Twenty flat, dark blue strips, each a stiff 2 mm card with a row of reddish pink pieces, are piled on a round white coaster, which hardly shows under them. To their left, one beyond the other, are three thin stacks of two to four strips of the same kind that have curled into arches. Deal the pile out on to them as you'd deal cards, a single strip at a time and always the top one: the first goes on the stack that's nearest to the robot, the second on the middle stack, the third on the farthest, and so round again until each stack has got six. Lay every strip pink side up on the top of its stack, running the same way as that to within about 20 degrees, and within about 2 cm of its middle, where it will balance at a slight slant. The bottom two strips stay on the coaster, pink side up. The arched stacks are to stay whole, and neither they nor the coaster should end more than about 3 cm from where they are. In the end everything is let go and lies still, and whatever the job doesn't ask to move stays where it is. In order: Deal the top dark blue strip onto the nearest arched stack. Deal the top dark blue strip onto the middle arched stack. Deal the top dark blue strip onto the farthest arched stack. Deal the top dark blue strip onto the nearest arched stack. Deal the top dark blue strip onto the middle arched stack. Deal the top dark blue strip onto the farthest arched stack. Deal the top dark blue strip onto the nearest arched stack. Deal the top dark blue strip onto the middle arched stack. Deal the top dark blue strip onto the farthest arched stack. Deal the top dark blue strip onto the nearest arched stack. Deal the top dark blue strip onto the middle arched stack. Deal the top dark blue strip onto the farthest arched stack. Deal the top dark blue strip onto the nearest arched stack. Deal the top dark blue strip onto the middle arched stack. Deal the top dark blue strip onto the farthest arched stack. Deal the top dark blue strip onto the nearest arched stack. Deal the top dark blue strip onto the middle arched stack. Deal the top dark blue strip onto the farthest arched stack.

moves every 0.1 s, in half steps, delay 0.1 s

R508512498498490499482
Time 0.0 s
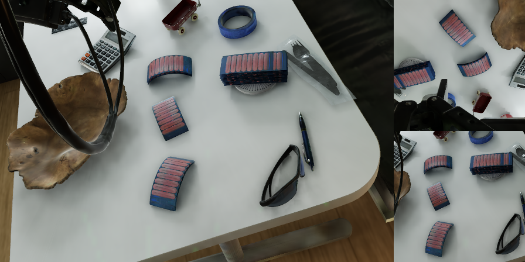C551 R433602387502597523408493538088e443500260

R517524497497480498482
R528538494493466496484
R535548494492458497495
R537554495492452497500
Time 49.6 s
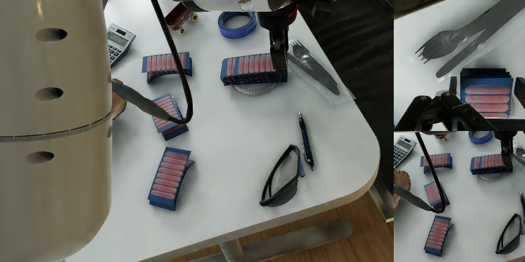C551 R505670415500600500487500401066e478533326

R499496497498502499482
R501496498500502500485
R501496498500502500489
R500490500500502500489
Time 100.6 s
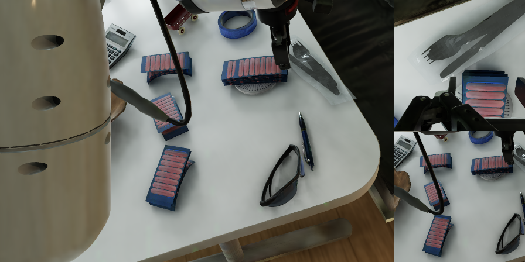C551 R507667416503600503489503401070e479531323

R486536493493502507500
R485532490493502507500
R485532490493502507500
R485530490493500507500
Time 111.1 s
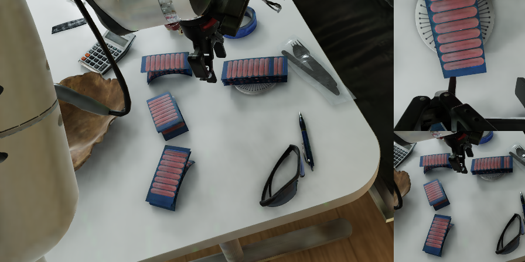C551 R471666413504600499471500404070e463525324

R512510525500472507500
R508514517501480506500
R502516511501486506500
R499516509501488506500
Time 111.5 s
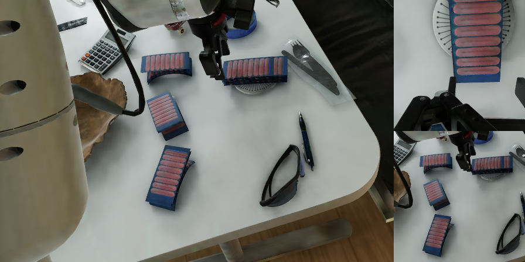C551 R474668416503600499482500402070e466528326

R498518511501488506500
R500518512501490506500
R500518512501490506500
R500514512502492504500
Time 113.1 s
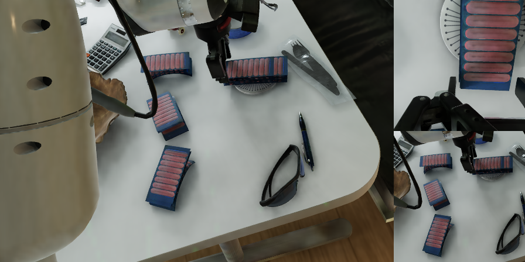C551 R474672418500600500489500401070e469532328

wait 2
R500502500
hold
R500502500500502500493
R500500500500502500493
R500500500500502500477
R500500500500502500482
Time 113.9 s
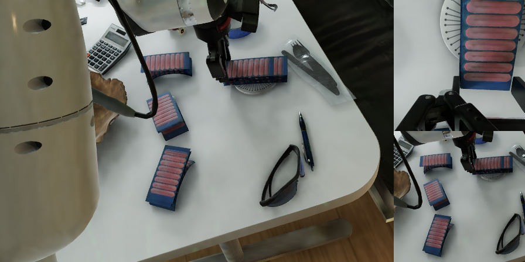C551 R474672418500600500489500401062e469532328

R500500500500502500485
R501500498500500500489
R500494500500500500489
R498486499500502500489
R498476499
R499466497
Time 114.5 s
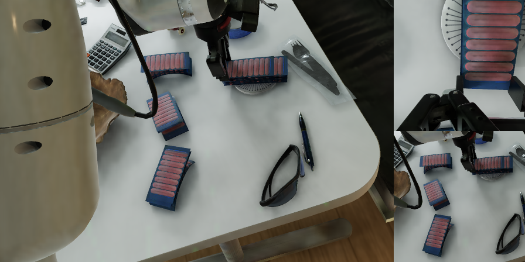C551 R474672418500600500489500401056e469532328

R499462494
R498462492
R496470488
R497478483
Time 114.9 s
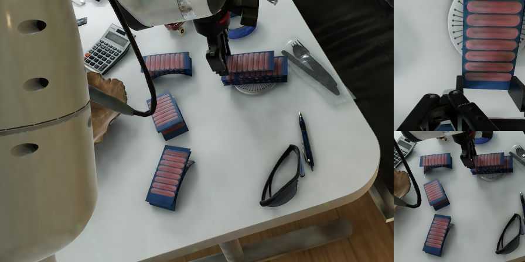C551 R474669420501600501488502401056e469531327

R495482482
R495486482
R495486482
R494486484
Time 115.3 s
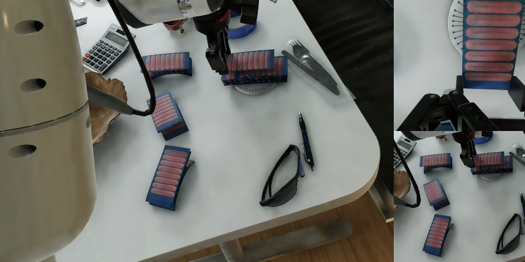C551 R474668420501600501488501401056e468530327

R494488487
R496492488
R498498492
R499502494
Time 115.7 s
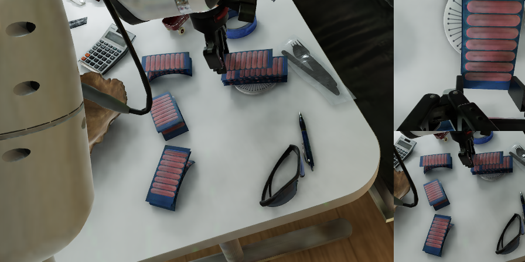C551 R474667418500600500488500401056e468529326

R501502498
hold
hold
R502500504
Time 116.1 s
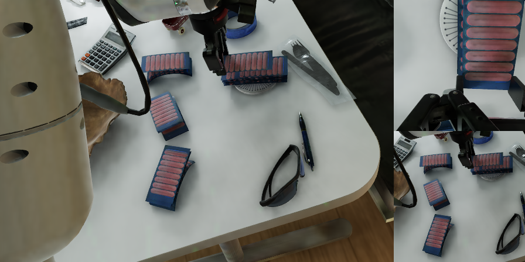C551 R474667418500600499488499401056e468528325

R502500504
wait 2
R499502504
R499502504
hold
R486496507502498501490
R471490512501496503490
R445484521501494506490
R426480528500492507490
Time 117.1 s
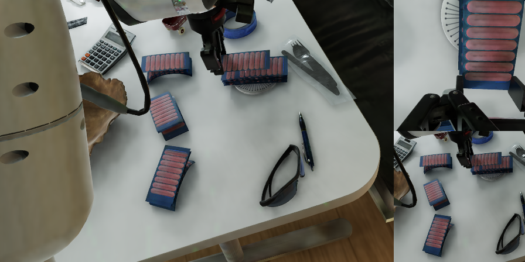C551 R471666418499600500489500401056e468528325

R424480529500492507490
R420486531498490506490
R416492529497490508490
R411496533496490507490
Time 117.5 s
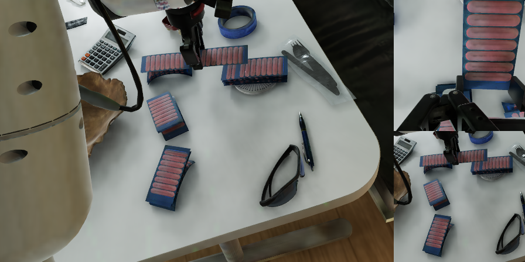C551 R459663422495600502493501400056e466528326

R438502526497492505490
R435508529497492505490
R431512532496492507490
R418514537495492508490
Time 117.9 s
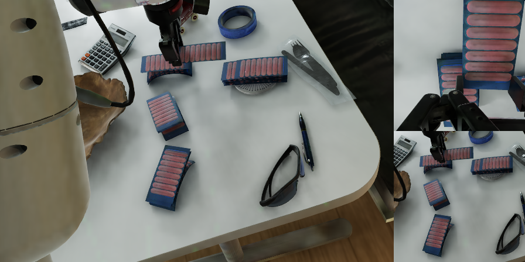C551 R448661425492600502497502400056e463529327

R436514532496494507490
R439518532496494507490
R443522529497494505490
R445524529497494505490
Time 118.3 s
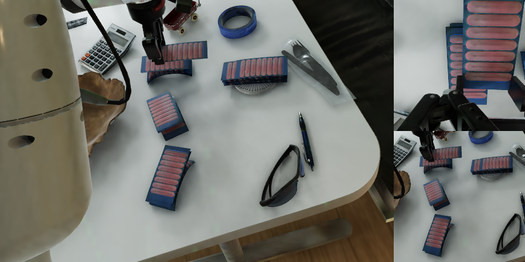C551 R438661429488599502501502400056e461531329

R446524527495494504490
R456522524495496504490
R468526520496498502490
R477530516
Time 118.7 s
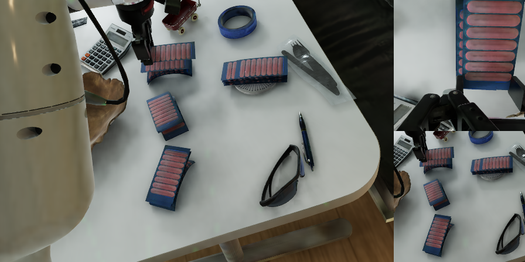C551 R430662431486599501503502400056e460534332

R484534513
R487534513
R487534513497500501490
R486532515
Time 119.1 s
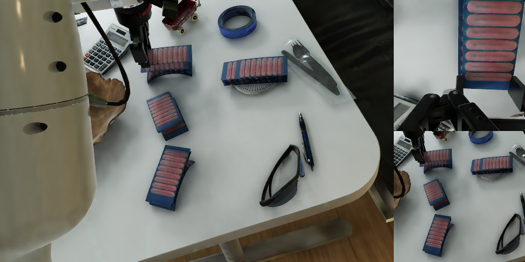C551 R428665431485599500504501400056e459536333

R488528514
R490524515
R493520514
R496518514
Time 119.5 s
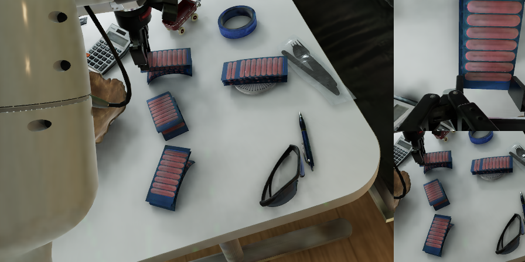C551 R427666432484599500504501400056e459538334

R497518512
R495518511
R496516509
R500512507498500499514
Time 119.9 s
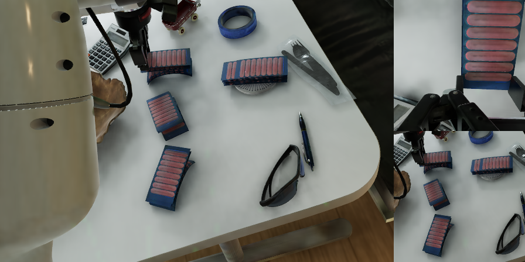C551 R426667433484599500504501400056e459539335

R504506505499500497514
R506502502499500497514
R506498499498500499505
R503496495
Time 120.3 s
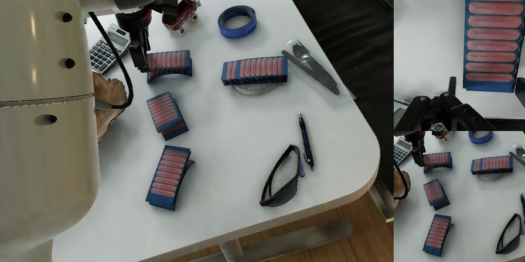C551 R426669434484599500504501400070e458541336

R503496495
R502498494
R502498497
R502498497
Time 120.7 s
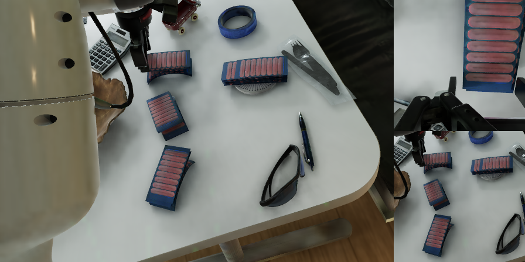C551 R426669434485599499504500400070e458541336

hold
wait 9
R505484496
R512472496
R541468489499502497500
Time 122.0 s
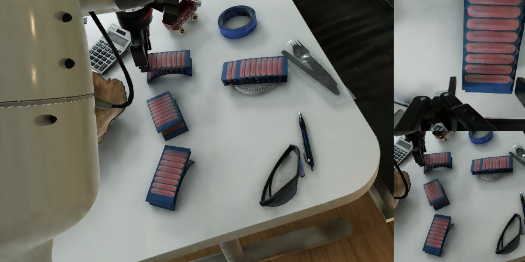C551 R427668434485599499504500400070e459540336

R565470481501504496500
R571480475
R583490468501502496500
R588498464499502494500
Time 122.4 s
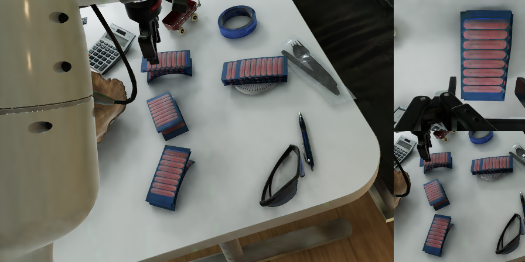C551 R436664433486599500501500400070e461537333

R592500462500502493500
R567502470
R569500471
R572500473503500495500
